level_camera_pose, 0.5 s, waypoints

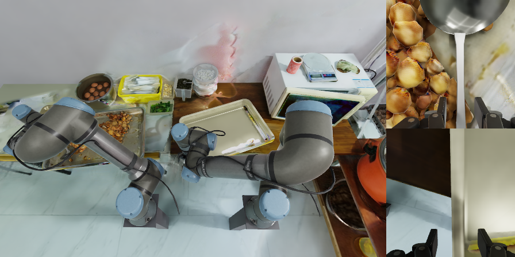R -11 988 420, 19 98 7, 92 -20 33, 50. L -836 1019 544, 0 100 0, -77 0 -64, 36. Camera 1046, -1 85 52, 100 1 0
R497747355519598507592480533050 L291755386500600500423500436036

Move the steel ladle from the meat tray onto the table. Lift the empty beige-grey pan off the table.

R498749355520598507592479533050 L291756386500600500423500437036
